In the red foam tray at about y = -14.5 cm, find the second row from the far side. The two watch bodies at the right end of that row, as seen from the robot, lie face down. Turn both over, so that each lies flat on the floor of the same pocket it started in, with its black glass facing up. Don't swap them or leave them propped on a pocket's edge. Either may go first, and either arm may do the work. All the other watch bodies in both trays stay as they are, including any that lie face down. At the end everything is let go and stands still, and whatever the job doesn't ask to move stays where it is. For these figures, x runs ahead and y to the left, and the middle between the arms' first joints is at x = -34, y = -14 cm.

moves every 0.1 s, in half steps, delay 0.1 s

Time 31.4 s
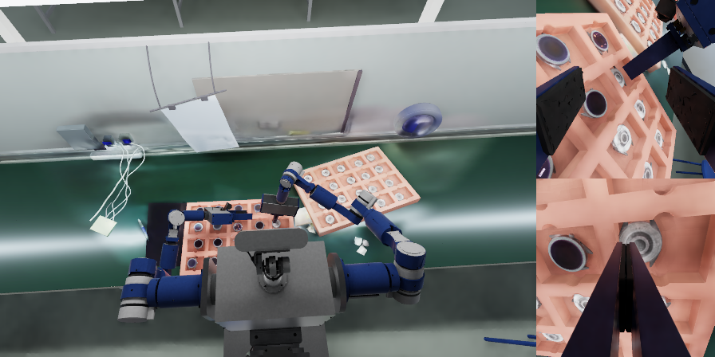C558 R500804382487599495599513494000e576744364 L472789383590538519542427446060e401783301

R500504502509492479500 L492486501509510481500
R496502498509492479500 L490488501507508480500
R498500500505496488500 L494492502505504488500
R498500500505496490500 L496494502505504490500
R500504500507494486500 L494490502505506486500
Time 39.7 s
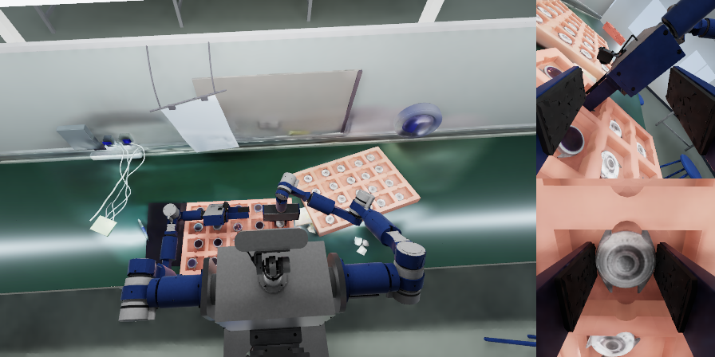C558 R508814383500600506600500504041e577745364 L473783384600500506504430429060e402781308

R500500500500500500487
R500494500 L512500501
R500486500 L524500502
R502482500 L526500502
R500480498 L526500502
R500480498 L526500502
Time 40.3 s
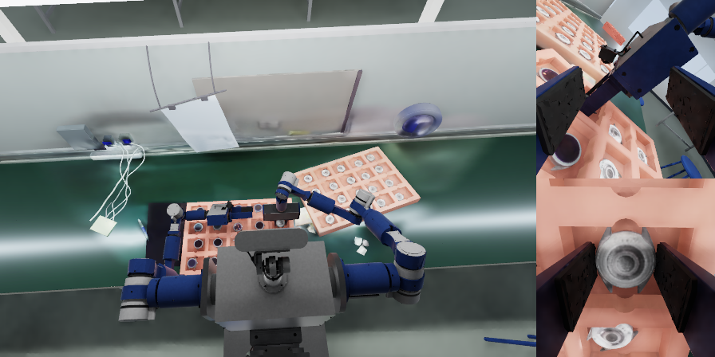C558 R508812383500600506600499505041e577745364 L477783384600500506504430429060e404782308

R500482500 L526500502
R498482500493506514490 L526500502
R496480500486512529490 L526500502
R500482500484514533490 L526498502
R500482500484512531490 L526498502
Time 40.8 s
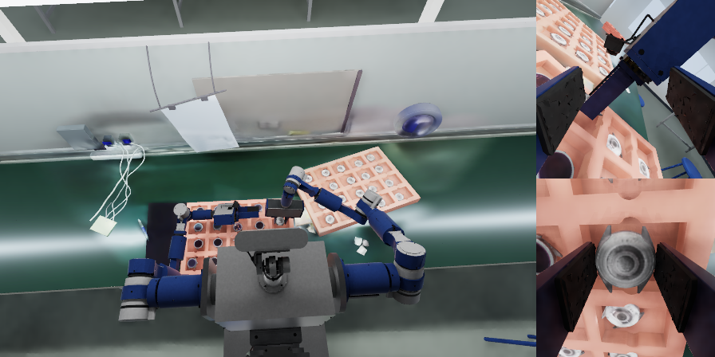C558 R507806382487599500599513499041e584746364 L484783384600500506504430429060e408782309

R498482502484512531490 L526500502
R498484504484514533490 L526500502
R498484504482514533490 L518500501
R498482502482512533490 L512500501
R496482502484512533490 L508500501
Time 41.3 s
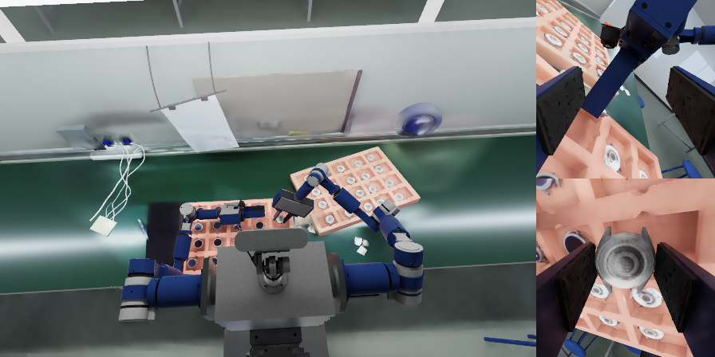C558 R506802383460591489591538485041e597753360 L490783385600500506504430429060e412782309

R498484504484514531490 L508500501
R498482504482514531490 L508500501
R498480502482512533490 L508500501
R498482502484512533490 L508500501
R498482502484514531490 L508500501
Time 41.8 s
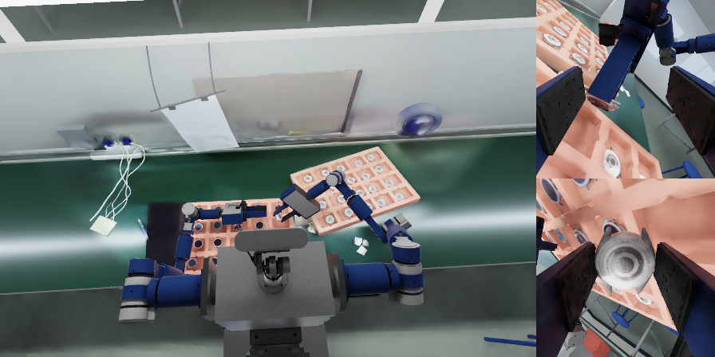C558 R505796383431570482571562467041e608761350 L492783385600500506504430429060e413781309

R496482502482514531490 L508500501
R496482504484512531490 L508500501
R498490502491508519490 L504500500
R500490502491508517490 L504500500
R498486502489508521490 L506500500
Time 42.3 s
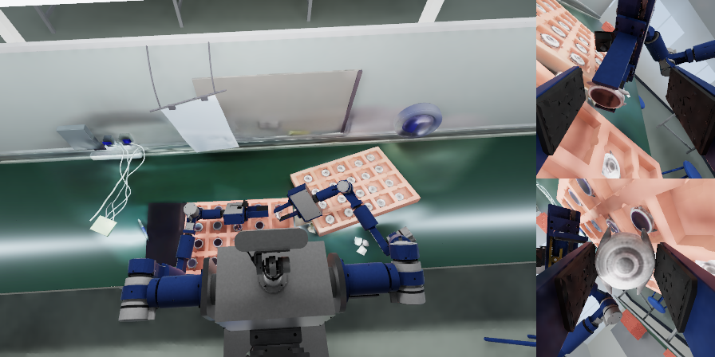C558 R504792384414548483550572452041e611768341 L494783385600500506504430429060e414781309

R498490502489508519490 L504500500
R498490502491508519490 L504500500e492500501
R498488502491506519490 L504500500
R498488502491506517490 L504500500
R498490502491506513490
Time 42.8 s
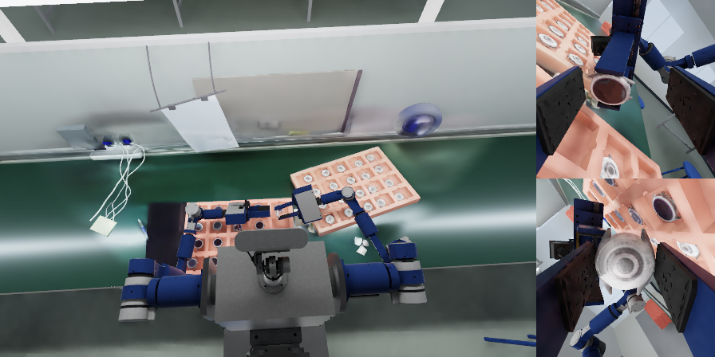C558 R503789385406531485534575443041e610773334 L496783385600500506504430429060e414781309

R498492502493506514490 L504500500
R498492502493506514490
R500492500493504514490 L502500500
R500490502493504514490 L504500500
R498492502493506514490
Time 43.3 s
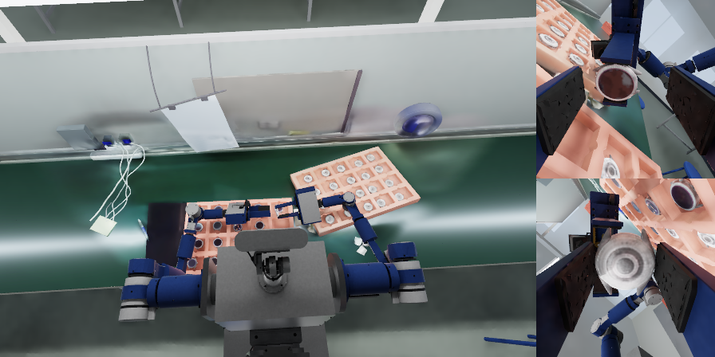C558 R503786385402518488521574436041e608776330 L496783385600500506504430429060e414781309

R498492502493506514490 L502500498
R498492502493504514490 L504500500
R498490502493504514490
R498490500493506514490 L502500500
R500492500493506512490 L502500500
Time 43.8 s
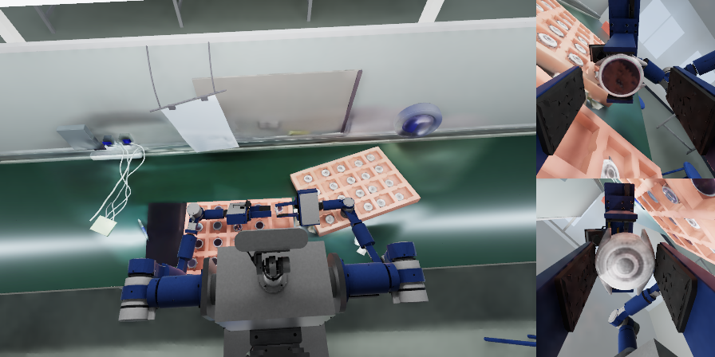C558 R503784385400505492509572431041e605778326 L497783385600500506504430429060e414781309

R500496500496502506490
hold
hold
hold
L508502501
L514502501
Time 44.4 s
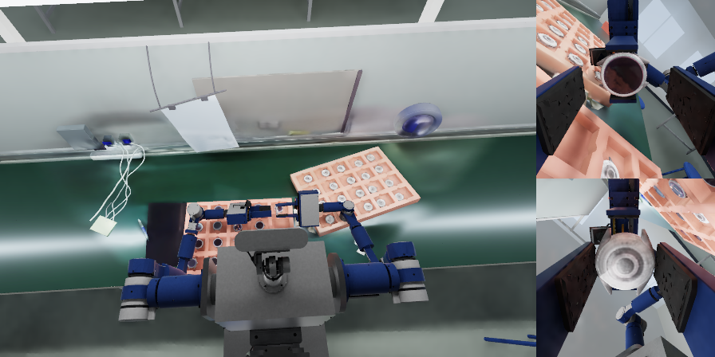C558 R503783385400501494505570429041e604779324 L497783385600500506504429429060e415781309

L516502501
L516502503
L516500503
L518498501
L518500501
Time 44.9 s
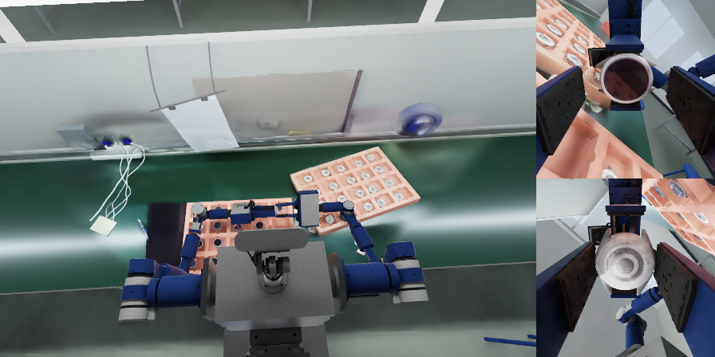C558 R503783385400501493505570429041e604779324 L501784386600500507504429429060e417781310

L516500501
L510500501
L506500500
L502500500500500500468
L500500500500500500468
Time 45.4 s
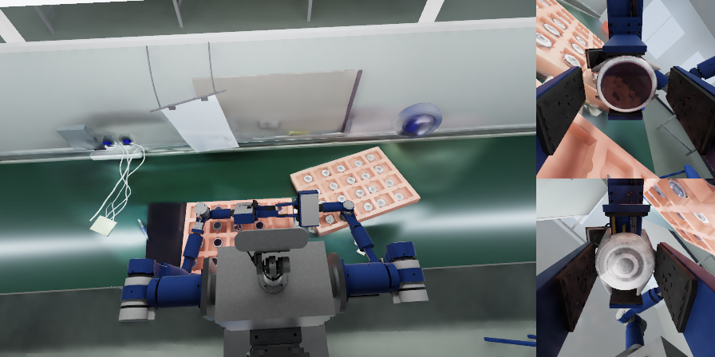C558 R503783385400501493505570429041e604779324 L504784386600500507504429430051e418781310

L500500500500500500487
L500500500500500500488
L502498500500500500488
L500500500500500500488
R500500500500500500521
R500500500500500500521
R500500500500500500510
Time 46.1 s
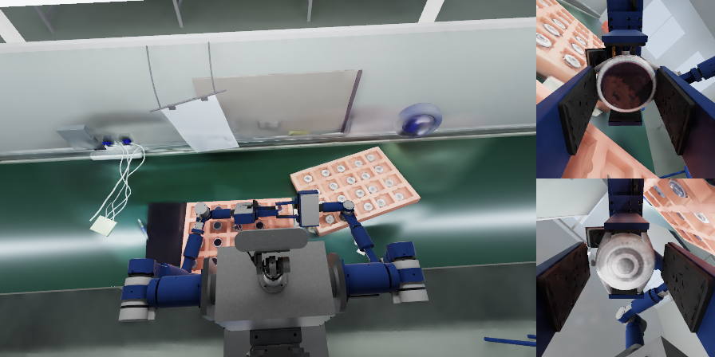C558 R503783385400501493505570429052e604779324 L504784386600500507504429429041e418781310

hold
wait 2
R510500501 L496500500
R522500501 L492500499
R526500502 L492500499
R526502502 L490500499
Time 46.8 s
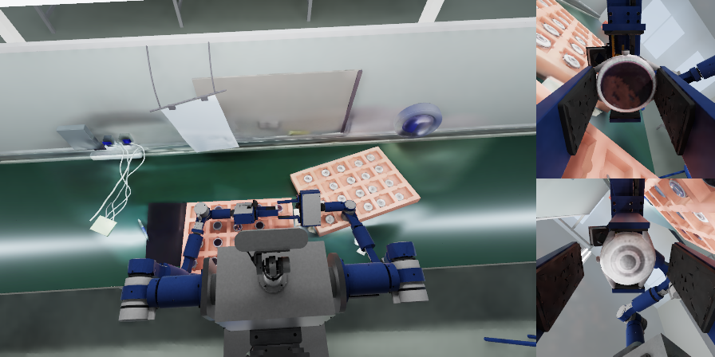C558 R505783386400501493505570429061e605779324 L504783386600500506504429429041e418781310

R526502502 L498510498493494514490
R526500502 L506520494488488527490
R526500502 L508526493488486531490
R526502502 L508526495486486531490
R526502502 L508524493486486531490
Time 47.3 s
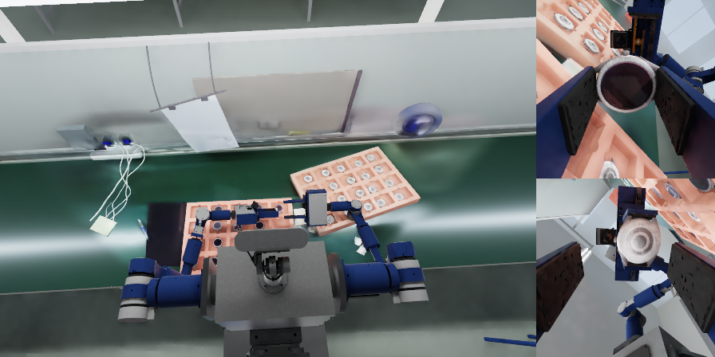C558 R512783386400501493505570429061e609778323 L504788385597519514524426437041e419782305

R526500502 L508524493488486533490
R526500502 L508524495488486531490
R526500502 L506524494486486531490
R526500502 L506524492486486531490
R526500502 L508522495488486531490
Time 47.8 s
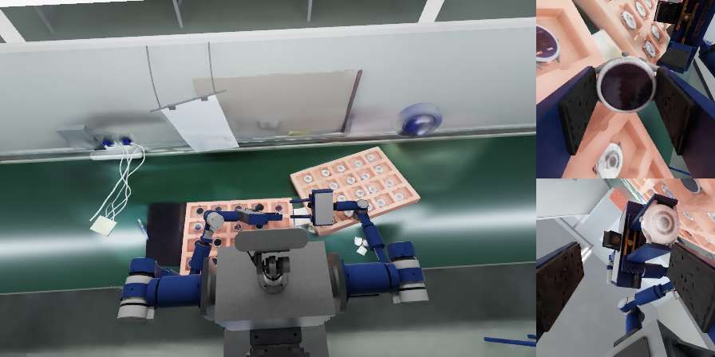C558 R519783386400501493505571429061e612777323 L506794383584549521553430452041e426782302

R524502502 L508522495488486531490e531490516
R524502502 L506518494488488529490e529488522
R516500501 L504512498493492520490
R514500501 L502506500493494516490
R516500501 L500506498491492519490
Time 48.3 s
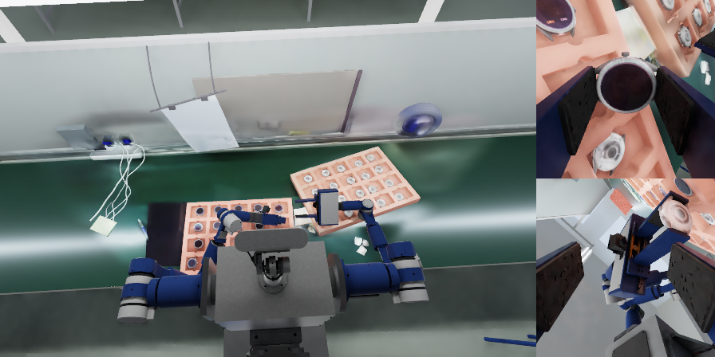C558 R524783387400501493505571429061e615777323 L508799381569568523571440464041e433780304

R516500501 L502502500493490520490
R512500501 L502504500490488525490
R510500501 L502506498486488531490
R508502501 L502504500486486531490
R508502501 L502504500486486531490
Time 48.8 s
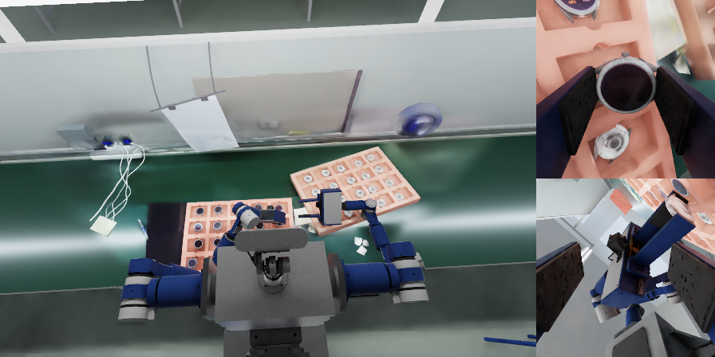C558 R527783387400501493505571429061e617776323 L508802381546586520588457480041e443773312

R508500501 L502504498486488531490
R508500501 L502502498488486531490
R504500500e504498500 L502500500493492516490e516476527
Re502500500 L502496502e489496521
R504500500 L498504500495494514490
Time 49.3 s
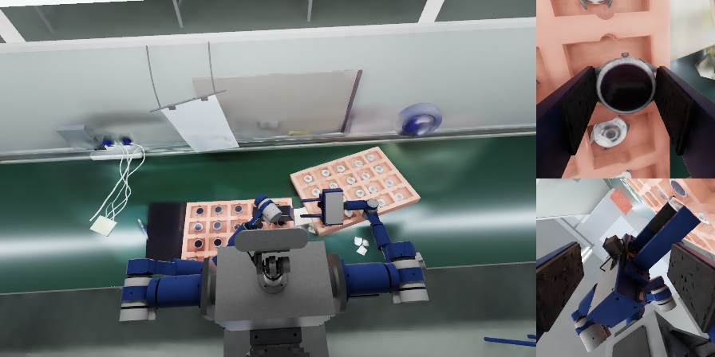C558 R529783387400501493505571429061e618776323 L508802380525596515597476493041e452764321

R504500500e502500500 L498504500495494516490e510478525
Re502500500 L502496502e493492522
Re500500500 Le483500519
Re500500500 Le483502517
Re500500500 Le481502517
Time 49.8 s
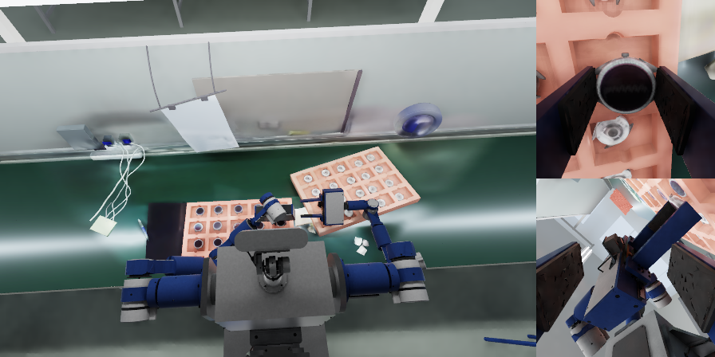C558 R529783387400501493505571429061e618776323 L508803380518598513598482496041e451761326

R504500500 L498502500493494514490
Re502500498 L500502498493494514490e513474523
Re502500500 L504496500e491490519
Re500500500 Le479500521
R502500500 L496504500495494514490
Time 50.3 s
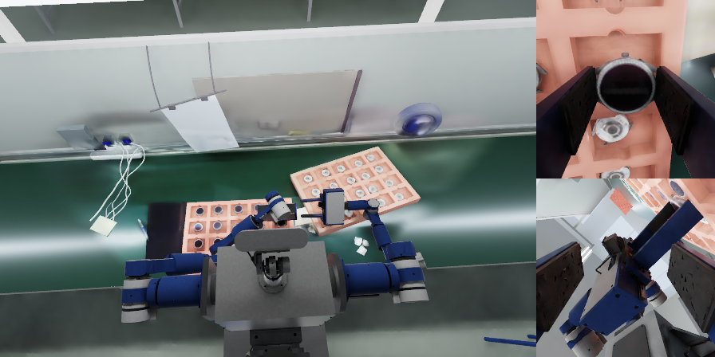C558 R530783387400501493505571429061e618776323 L508803380512599510599488499041e452757330

R506500500 L496508500488488527490
R508500501 L500504500493492518490
R508500501 L500502502
R508500501 L498508502
R508500501 L498510502
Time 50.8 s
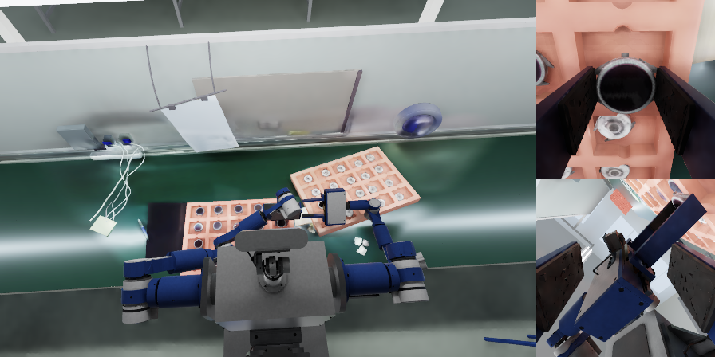C558 R531783387400501493505571429061e619775323 L508804380500600506600500504041e456751334

R508500501 L498508502
R508502501 L498508504
R510500501 L496506502
R510500501 L496502502
R506500500
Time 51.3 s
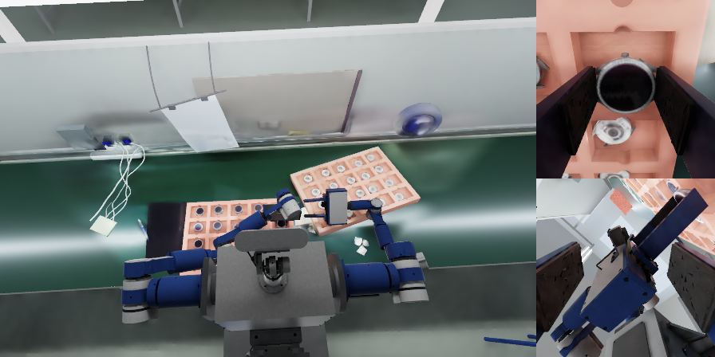C558 R533783387400501493505571429061e620775323 L508806380500600506600500504041e455751334

hold
hold
hold
hold
L498506504
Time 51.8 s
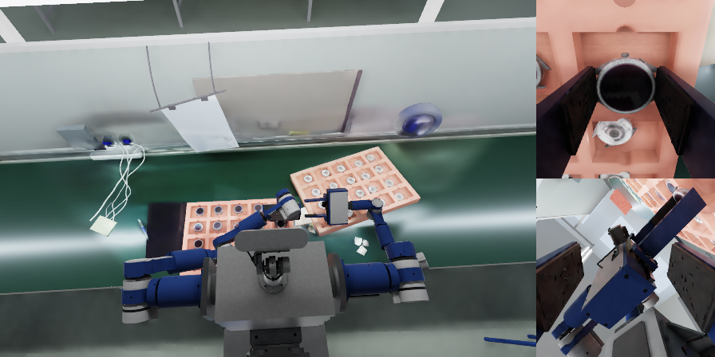C558 R534783387400501493505571429061e620775323 L508806380500600506600500504041e455751334

L498512506
L498514506
L498510506
L498508504
L500510502
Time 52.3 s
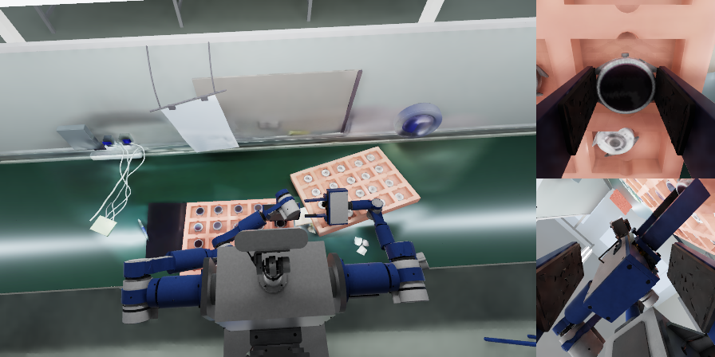C558 R534783387400501493505571429061e620775323 L508809381500600506600500505041e454751334

L500510500
L500508500
L500508500
L500508500
L500508500
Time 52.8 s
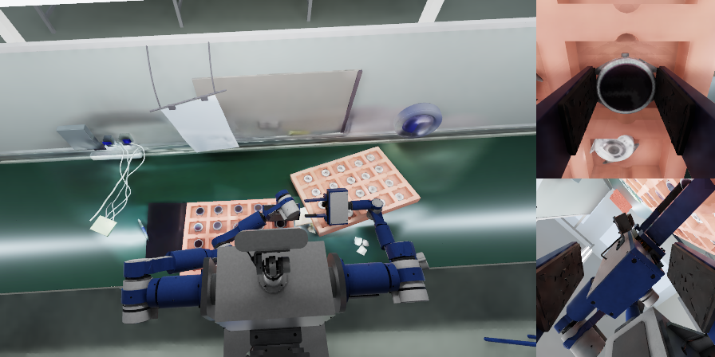C558 R534783387400501493505571429061e620775323 L508811382500600506600500505041e454752334

L498508502
L498508500
L500510500
L500506500
L500506500
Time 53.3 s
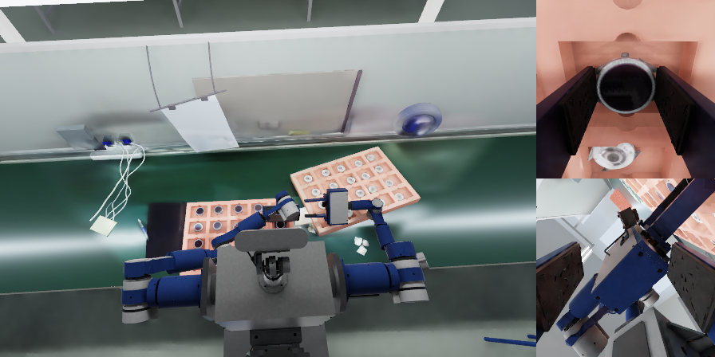C558 R534783387400501493505571429061e620775323 L508813382500600506600500505041e454752334

L500508502
L500508502
L498504500
hold
hold
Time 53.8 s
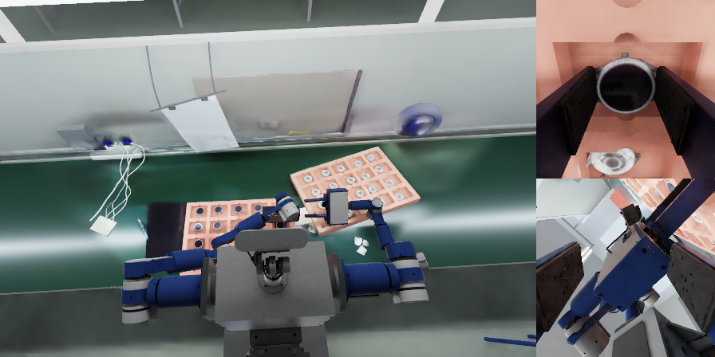C558 R534783387400501493505571429061e620775323 L508814382500600506600500505041e453753334

hold
L500500500500500500514
L500500500500500500512
hold
hold
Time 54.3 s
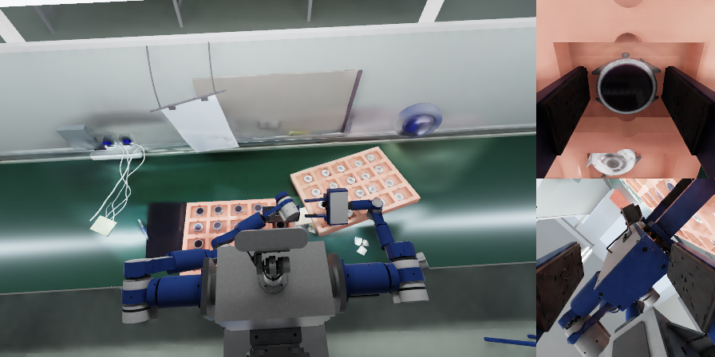C558 R534783387400501493505571429061e620775323 L508814382500600506600500505053e453753334

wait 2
L500490500
L500480498
L500476498
L500474500
L502474500
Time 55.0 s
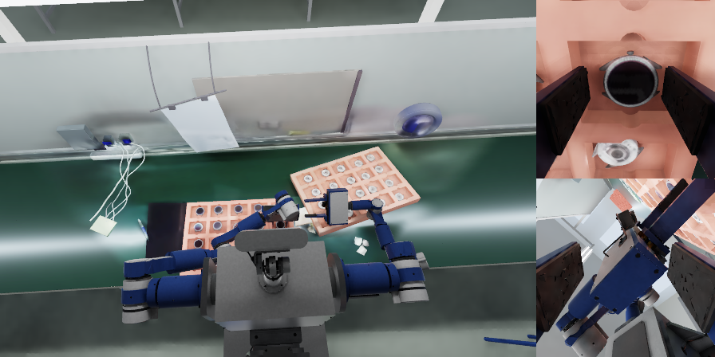C558 R534783387400501493505571429061e620775323 L507811382499600506600500505053e453752334

L502474498
L498474498
L496476500
L494476500500500500506
L492476498500500500506
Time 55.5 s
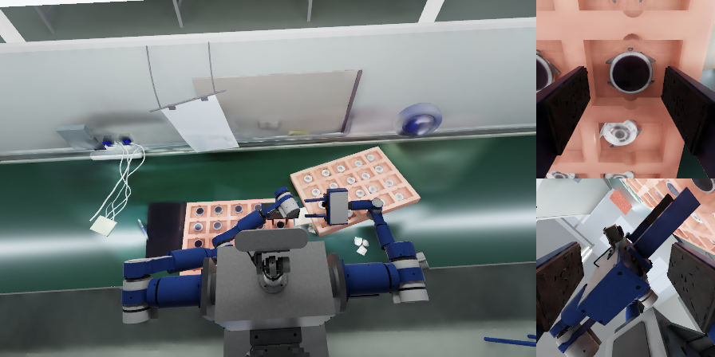C558 R534783387400501493505571429061e620775323 L506805381499600506600500505055e454751335

L490478497500500500509
L490478497500500500507
L490478499500500500510
L488478499500500500508e508500493
L488478497500500500509e508500493
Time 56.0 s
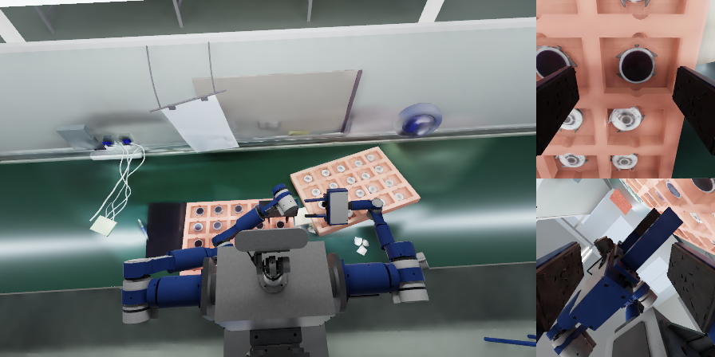C558 R534783387400501493505571429061e620775323 L504798381499600506600500505071e454750335

L490478495498500498507
L490478497500500500510
L490478499500500500508
L494486500
L498496500
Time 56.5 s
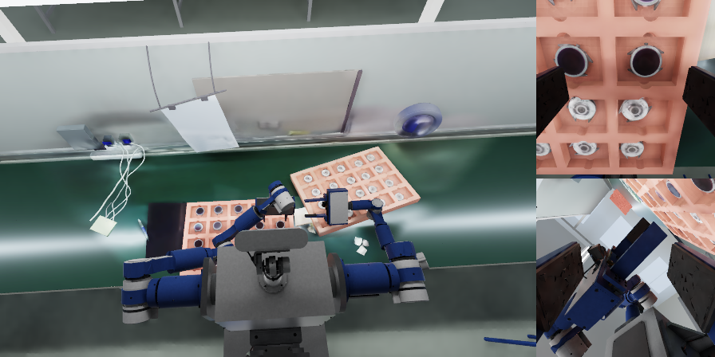C558 R534783387400501493505571429061e620775323 L501793380500600506600500505086e455750335

hold
hold
hold
hold
hold
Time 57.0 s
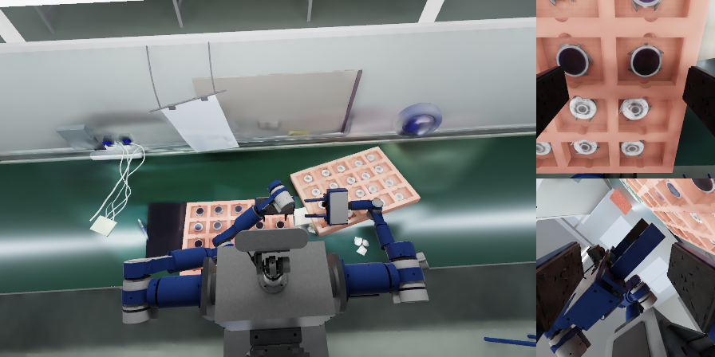C558 R534783387400501493505571429061e620775323 L501793380500600506600500505086e455750335

hold
hold
hold
hold
hold
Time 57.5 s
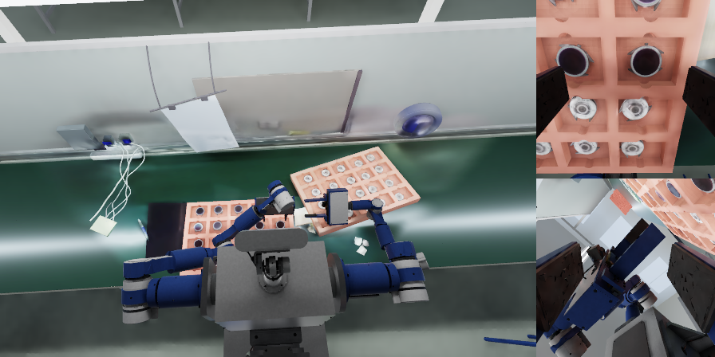C558 R534783387400501493505571429061e620775323 L501793380500600506600500505086e455750335

hold
hold
hold
hold
hold
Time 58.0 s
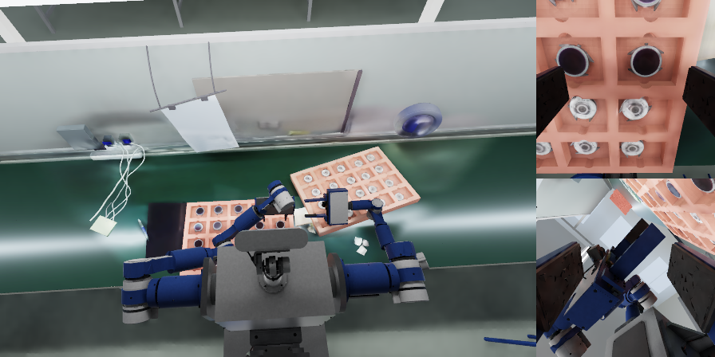C558 R534783387400501493505571429061e620775323 L501793380500600506600500505086e455750335

done
